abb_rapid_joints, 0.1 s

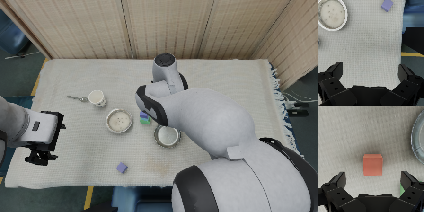R joints 9 33 9 -107 -7 139 77, 612 -64 74, 0 0 -100, -98 18 0, 85. L joints 1 -41 0 -153 0 113 45, 332 256 319, 2 -1 -100, -100 -2 -2, 85. Camera 240 -74 858, 40 3 -91, 7 -100 0
T_ROB_R: MoveAbsJ [8.7,33.0,9.0,-106.7,-7.4,139.3,77.0], vmax, fine, tool0;
T_ROB_R: g_MoveTo 84.8;
T_ROB_L: MoveAbsJ [1.0,-41.5,0.4,-153.2,-0.4,112.6,45.0], vmax, fine, tool0;
T_ROB_L: g_MoveTo 85.0;

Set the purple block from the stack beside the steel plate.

T_ROB_R: MoveAbsJ [9.8,21.8,11.2,-111.8,-5.8,133.2,79.1], vmax, fine, tool0;
T_ROB_R: g_MoveTo 84.9;
